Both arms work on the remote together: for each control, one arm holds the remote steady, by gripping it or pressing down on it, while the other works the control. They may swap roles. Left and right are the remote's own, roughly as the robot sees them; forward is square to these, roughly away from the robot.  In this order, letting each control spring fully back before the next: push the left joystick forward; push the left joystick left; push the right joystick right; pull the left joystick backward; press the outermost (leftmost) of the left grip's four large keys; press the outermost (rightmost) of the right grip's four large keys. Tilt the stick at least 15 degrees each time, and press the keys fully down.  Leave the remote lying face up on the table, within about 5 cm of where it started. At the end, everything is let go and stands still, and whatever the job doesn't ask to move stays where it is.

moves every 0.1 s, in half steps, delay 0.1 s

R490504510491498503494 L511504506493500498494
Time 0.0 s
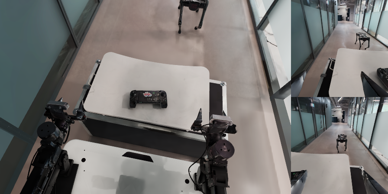C560 R573665331511501599599497490088 L424672343509507599600500491088

R480510519483498508494 L522508512486502497494
R465512533473496512486 L539506521477502497486
R458510543470498515488 L552502528476502495489
R454514550466498516483 L557506531473500495483
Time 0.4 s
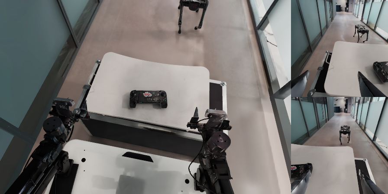C560 R568669335506518598600500494076 L430676345512521597599498489076

R454518550466498519488 L556510532473498492489
R451522550464498520483 L556512532472498491483
R449528548461498520488 L557516534470500492488
R470518529476500512493 L536508521480500494493
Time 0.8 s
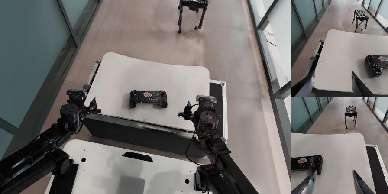C560 R558674345500542591600509495055 L441679351513540591599493488055

R468520528476498512488 L536514518479500495489
R458528537469496513489 L546520522473502495489
R465520527476496512493 L538516516480502497494
R465524525474496514460 L539518515479502495466
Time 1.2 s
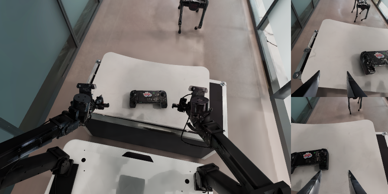C560 R551678351496557582599515495042 L448682355515552584599489489042

R458530534468496516460 L548524521473504495466
R465524527476496512472 L541518517479504495479
R464526526476496512492 L541522514479504495500
R457532533469496513500 L549526520473502495500
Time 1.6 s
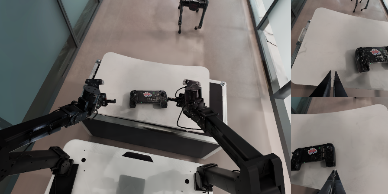C560 R545683356489570571598521494000 L455686359517563576598486490005

R464526526476496512500 L542520515479502495500
R464530523473496512500 L541522514479502495500
R458534532467496515500 L548528518473504495500
R465528525473496512500 L541524514477504497500
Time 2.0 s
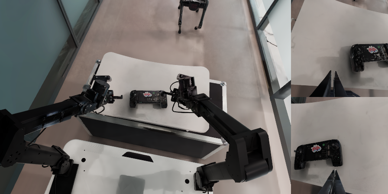C560 R538689363482580558596527492000 L463691363519573566598482492005

R466532522473496512500 L539526509477504497500
R460536530469496513500 L546530517472504496500
R465530525473496512500 L541526514477504497500
R468532519471496511500 L538526508477502497500
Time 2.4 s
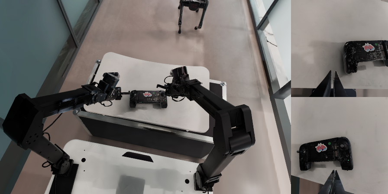C560 R531695369475587542594533490000 L471696367522582554597478493005

R468530522471496511500 L538526511477502497500
R466534522473496512500 L541528511476504495500
R480520505480498508500 L524518502484502498500
R484514504481498507500 L517514500484502498500
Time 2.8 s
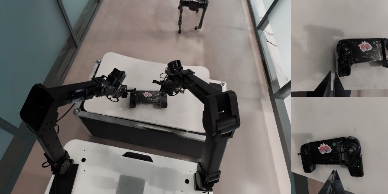C560 R525701374468591528592536486000 L478701370524587542597476495005

R486514508480498508500 L518512505484502498500
R483518508480498508500 L520514503483502497500
R487516501481498507500 L514512500484502498500
R487508501484498507500 L511508500487502498500
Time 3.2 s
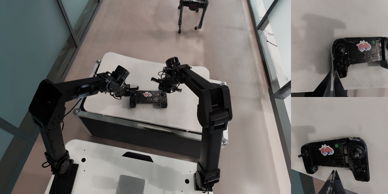C560 R522704377465592518591538484000 L481703371526590535596474496005

R493504498489500505500 L508506500492502500500
R493506498489500505500 L509506497492502500500
R492506500489498505500 L510506499490502498500
R490508501486498505500 L510508499487502498500
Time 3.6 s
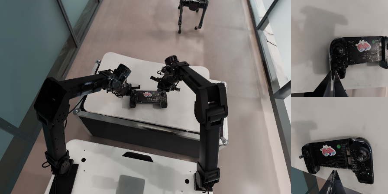C560 R521705378462592512590540482000 L483704372526592530596473497005

R493506498487498504500 L509506497490502498500
R494502494491498503500 L504504496494502500500
R497500491 L503500494
R497498494 L503498497
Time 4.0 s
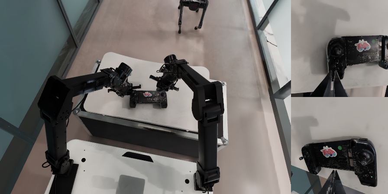C560 R520707379460592507589540480000 L484706372527593526596473497005

R499498496 L502498496
R499498496 L502500496
R497498494 L502500496
R499498496 L502500496
hold
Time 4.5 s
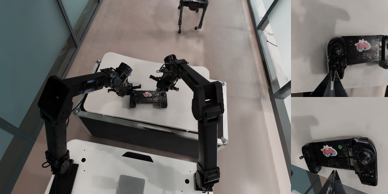C560 R519707378460591507589540480000 L484706372527593526596473498005

hold
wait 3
R499506501 L504502502
R500512503 L507506504
R497524506 L511514506
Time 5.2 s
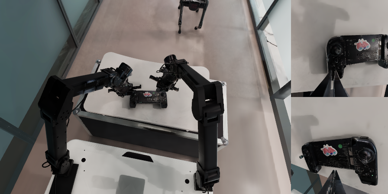C560 R519707378460591506589541480000 L485706372527593525596473497005

R496534510 L515520507
R496544510 L518522510
R494546508 L517524512501498499500
R496530504 L508514512
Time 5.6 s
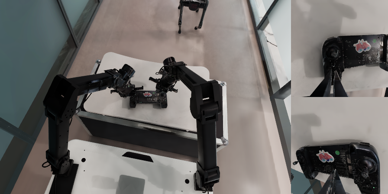C560 R519713379460591506589540480000 L487710373527593524596473497005

R497526503 L504514510
R497526503 L503512509
R497526503 L501512507
R499524499 L500510508
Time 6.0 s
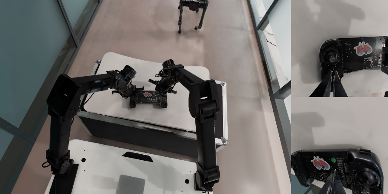C560 R519718380460591506589541480000 L488712374527593525596472497005

R499520499 L498508507
R499520499 L498508507
R499514499 L498504507
R502516496 L498502507
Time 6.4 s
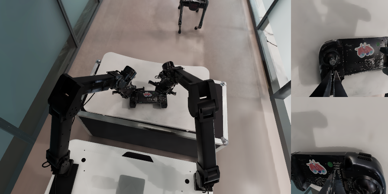C560 R518720380459591507589541480000 L488714374527593524596472498005

R503520492 L498500510
R507526487 L498500510
R509524489 L497500508
R509524489497500494500 L497502506
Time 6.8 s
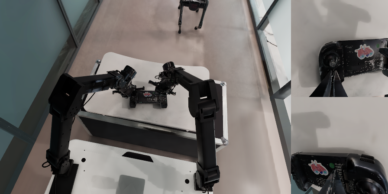C560 R518720380457590508588544481000 L489714375527593525596472498005

R509524489496500493500 L497502506
R509522489496500493500 L498500504
R509522489496500493500
R510524488495500491500
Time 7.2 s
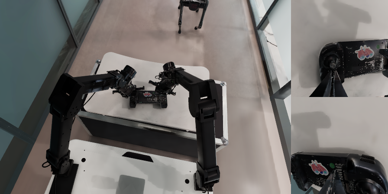C560 R518720380456589508587545481000 L488714375527593525596472498005

R509522489496500493500
R509522489496500493500
R509522489496500493500
R509522489496500493500
R509522489496500493500
R509522489496502493500
R509522489496502493500
R509522489496502493500
R509522489495502491500
R509522489495502491500
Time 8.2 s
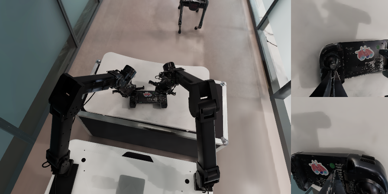C560 R518720380456589509587545482000 L488714376527593525596472498005

R509522489495502491500 L499500501
R509522489495502491500 L498500507
R509522489495502491500 L498500510
R509522489495502491500 L498500510
R509522489495502491500 L500500508
R510522488495502491500 L500500511
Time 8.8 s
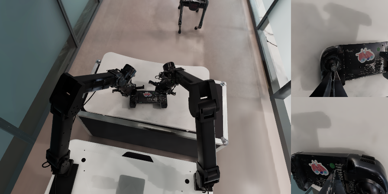C560 R518720381456589508587545482000 L488714377527593525596473498005

R509522489495502491500 L501500513
R509522489495502491500 L501500510
R509522489495502491500 L501500507
R509522489496502493500 L500498506
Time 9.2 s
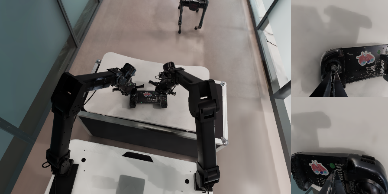C560 R518720381456589508587545482000 L488714379527593525596473498005

R510522488495502491500 L501498504
R509522489496502493500
R509522489495502491500
R509522489495502491500
R510522488495502491500
R510522488495502491500
R509522489495502491500
R509522489495502491500
R510522488495502491500
R510522488495502491500
R509522489495502491500
R510522488495502491500
R510522488495502491500
R509522489495502491500
R509522489495502491500 L500500497
R510522488495502491500 L502500493
R510522488495502491500 L500498486
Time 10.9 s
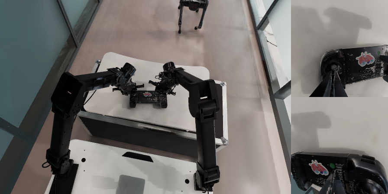C560 R518720381456589508587545482000 L488714379527593525596472498005

R509522489495502491500 L501498477
R510522488495502491500 L502498473499500501495
R510522488495502491500 L505498476499500501495
R510522488495502491500 L512498483
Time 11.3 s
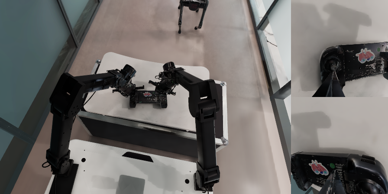C560 R518720381456589508587545482000 L488714377527593526596472497000

R509522489495502491500 L514498489
R509522489495502491500 L514500489
R510522488495502491500 L516502490
R510522488496502493500 L510508493496498504500
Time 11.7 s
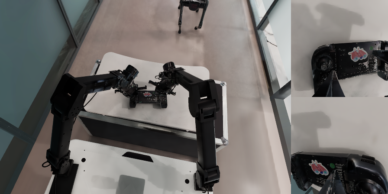C560 R518720381456589508587545482000 L492713376529592527596471497000

R510522488496502493500 L504510496494498506500
R510522488495502491500 L499510501494498506500
R509522489495502491500 L494510503496498504500
R510522488495502491500 L490510504494500503500
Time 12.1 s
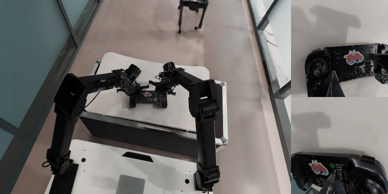C560 R518720381456589509587545482000 L494713378529592527596471497000

R510522488495502491500 L490508507494500503500
R510522488495502491500 L490508501494500503500
R510522488495502491500 L490508493494500503500
R510522488495502491500 L488508487493502504500
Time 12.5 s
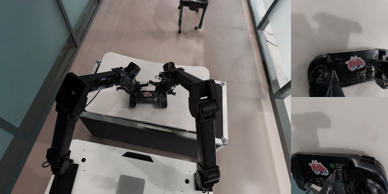C560 R518720381456589509587545482000 L493713381528592528596471498000

R510522488495502491500 L483508488494502503500
R510522488495502491500 L479508487494502503500
R510522488495502491500 L479506487
R510522488495502491500 L488500490
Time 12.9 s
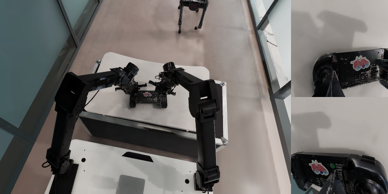C560 R518720381456589509587545482000 L491714381528592526596472498000

R510522488495502491500 L485500490
R510522488495502491500 L479502490
R510522488495502491500 L480502488
R509522489495502491500 L482504490
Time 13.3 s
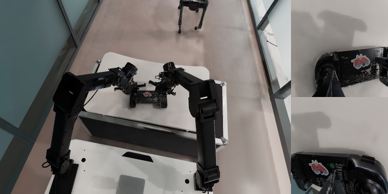C560 R518720381456589509587545482000 L490714381529592526596471497000

R510522488495502491500 L488504490
R510522488495502491500 L490502490
R510522488495502491500 L490502490
R510522488495502491500 L490502490
R510522488495502491500 L490502490
R510522488495502491500 L490504490
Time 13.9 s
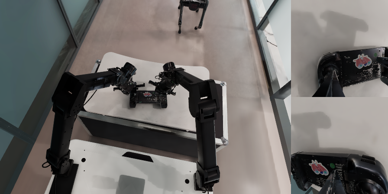C560 R518720381456589509587545482000 L489714380529592526596471497000

R510522488495502491500 L493502493
R510522488495502491500 L496502496
R510522488495502491500
R510522488495502491500
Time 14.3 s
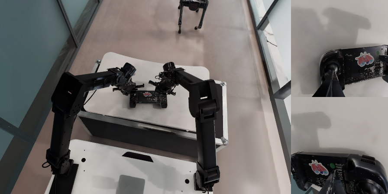C560 R518720381456589509587545482000 L488714379528593525596472498000

R510522488495502491500
R510522488495502491500
R510522488495502491500
R507510490495502491500 L504500502
R507498493495502491500 L508500500503500500500
R506482494493502493500 L517500500504502499500
R503464497496502496500 L527500502506504494500
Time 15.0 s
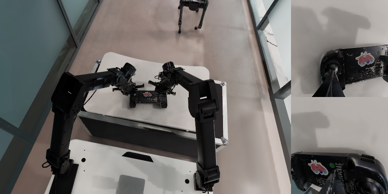C560 R518720380458591507589542481000 L488714379527593525596472497000

R500466503 L537500504507506493500
R500476506 L540500504507508493500
R498484507 L542504504507508493500
R498484507 L544504505509508492500
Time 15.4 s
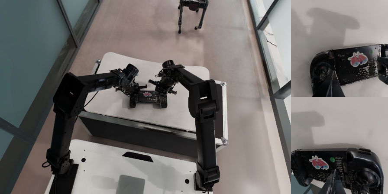C560 R519718379460592505589540480000 L493714379530591528595471493000

R500484508 L542508507509508492500
R501486507 L538514505509508492500
R500488506 L530518505506506494500
R500490506 L523520503503504494500
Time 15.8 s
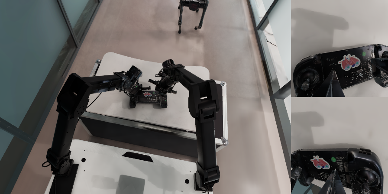C560 R519717380460592505589540480000 L498716380534589530594468488000

R500490506 L514522500
R500490506 L513520502
R503490503 L507524496
R504492502501498499500 L504528493
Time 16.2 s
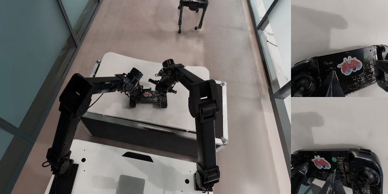C560 R519716380460591506589541480000 L499719380534589531594468488000

R510494499502496496500 L504522493
R513496496503496494500 L500524489
R517496498504494493500 L498524486
R520496498507494493500 L499522484494502503500
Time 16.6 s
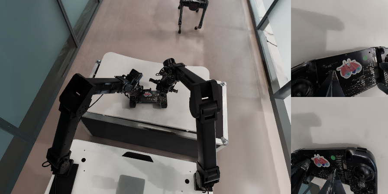C560 R520715380462592507590539482000 L500720381537587534593466486000

R523500498507492490500 L499522484494502503500
R524502499509492489500 L496522484494502503500
R524502502509490489500 L498522483494502503500
R524502502507490490500 L498522486493502504500
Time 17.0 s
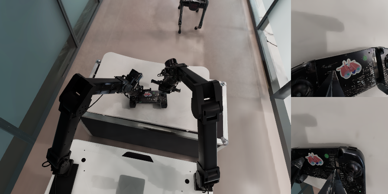C560 R524715380467594509593534487000 L500720381537586534593465486000

R516500502506494494500 L498522486493502504500
R514502500506494494500 L496522484493502504500
R514500500506494494500 L498520486494502503500
R514500500506494494500 L498520486494502503500
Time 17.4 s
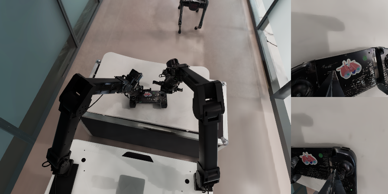C560 R527715380470595511595531491000 L500720381537586534593465486000

R516502502504494493500 L498520486494502503500
R518504502504494490500 L496520484493502504500
R518504502503496492500 L496520484493502504500
R517504500503498492500 L496520484493502504500
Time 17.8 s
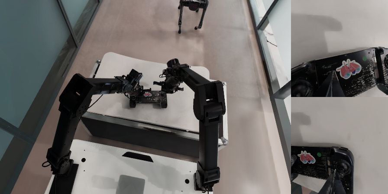C560 R529714380472595512596529496000 L500720381537586535593465486000

R511504500 L496520484493502504500
R508504500 L496520484493502504500
R506504500 L496520484493502504500
R506504500 L496520484493502504500
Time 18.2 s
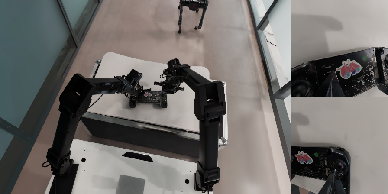C560 R530714380473596513596527496000 L500720381537586535593465486000

R507504502 L496520484493502504500
R506504500 L496520484493502504500
L496520484493502504500
L498518486494502503500
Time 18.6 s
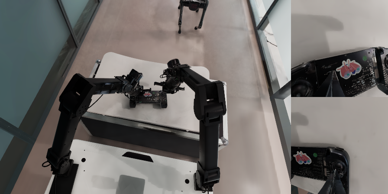C560 R530715380474596513596526497000 L500720381537586534593465486000

L498518486494502503500
L498518486494502503500
L498518486494502503500
L498518486494502503500
L498518486494502503500
R494500500500500503500 L499506487494502503500
R492500500498502504500 L500496492494502503500
R480500500494506508500 L502478493494502503500
R473498501493508513500 L504460499
R463502499490510515500 L508462503
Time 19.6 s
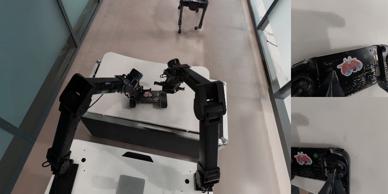C560 R530714380473595513596528495000 L499720380535589531594468487000

R458504496488510517500 L511466509503500494500
R456506498487510515500 L515466516507500493500
R455504499487510518500 L517466517509500492500
R458510496488510517500 L517466517510500490500
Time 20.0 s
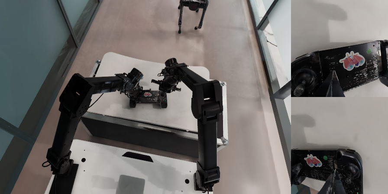C560 R524715381467594510593534487000 L498719378532591527595470488000

R462514495488508514500 L515468519509500492500
R470518498491506511500 L514474514507500493500
R477520499496504510500 L508486509504500496500
R484520498497502508500 L504494504
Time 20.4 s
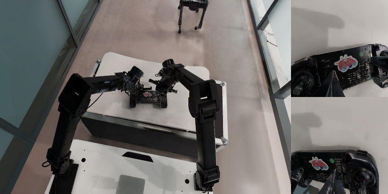C560 R520717381462592507591538482000 L500716380535589530594468487000

R487520498497500506500 L503496503
R490522493 L497496503
R493526490 L493494504497498500500
R495520491 L484490510496496501500
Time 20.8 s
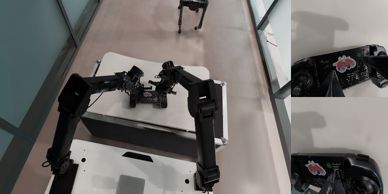C560 R519720381461592507590540481000 L500715380536588531593467487000

R497520489 L476488512494494503500
R499520487 L469488513493494507500
R499520487 L467488515493494507500
R499520487 L466494511491494508500
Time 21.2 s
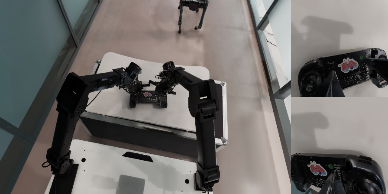C560 R519721381458591508589543481000 L497712383534589529594468490000

R499520487 L463502508490492507500
R499520487 L467508503490494507500
R499520487 L470512501493494507500
R499520487 L477516497494496506500
